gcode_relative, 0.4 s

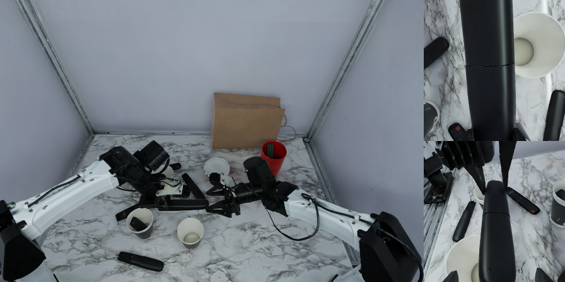R 255 -41 206, -2 92 -40, 99 -4 -14, 59. L 257 102 190, 1 -35 -94, -100 6 -3, 32. Camera -88 -29 853, 68 -2 -73, -1 -100 2

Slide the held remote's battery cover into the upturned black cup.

T1 G91 G1 X-5.1 Y26.0 Z-16.1 A-0.6 B0.2 C0.6 S60.4
T2 G91 G1 X0.0 Y0.0 Z0.0 A0.0 B0.0 C0.0 S0.0
